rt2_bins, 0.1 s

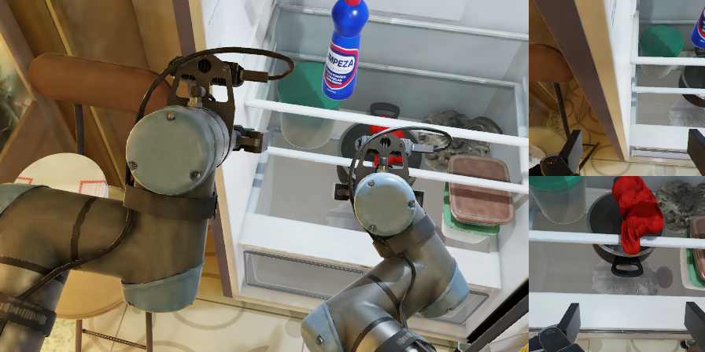R 442 -143 555, 58 -7 -81, 2 -100 10, 88. L 364 117 765, 66 8 -75, 7 -100 -4, 88. Camera -91 -39 1372, 54 10 -84, 19 -98 0

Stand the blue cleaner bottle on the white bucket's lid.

0 130 120 117 133 126 133 0 139 109 126 128 118 131 0
